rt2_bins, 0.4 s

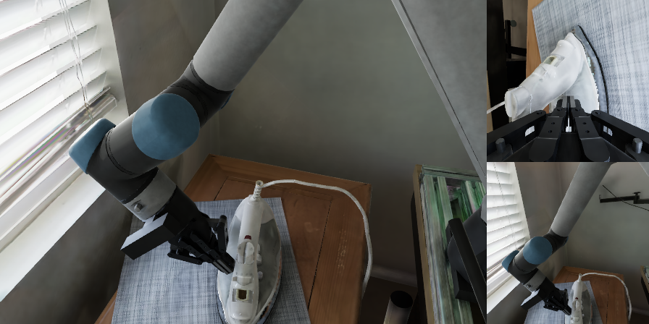R 408 48 81, -64 -8 -76, 75 13 -64, 1. Camera 245 485 621, 23 -78 -58, -96 -28 0

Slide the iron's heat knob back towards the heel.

0 127 126 127 129 131 127 255
